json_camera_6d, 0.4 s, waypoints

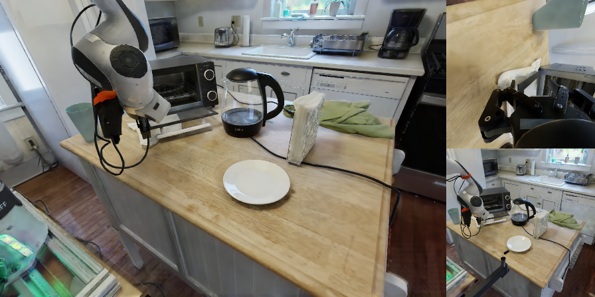R -281 -90 749, -27 25 93, -34 -93 15, 88. Camera 398, -4 -84 -55
{"arm": {"position": [-0.281, -0.090, 0.749], "rotation": [-0.901, 0.271, -0.338, -0.335, -0.930, 0.149], "gripper": 0.088}}

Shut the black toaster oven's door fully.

{"arm": {"position": [-0.291, -0.143, 0.743], "rotation": [-0.906, 0.263, -0.332, -0.328, -0.932, 0.157], "gripper": 0.088}}
